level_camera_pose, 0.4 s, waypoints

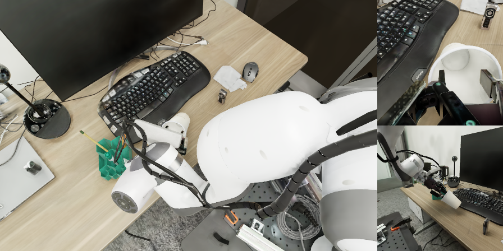R -40 746 349, 27 57 78, 94 0 -33, 52. Camera 857, 1 89 45, 100 -1 0
R490686337527557578594500467052

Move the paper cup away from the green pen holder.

R489694338527557577594500467052
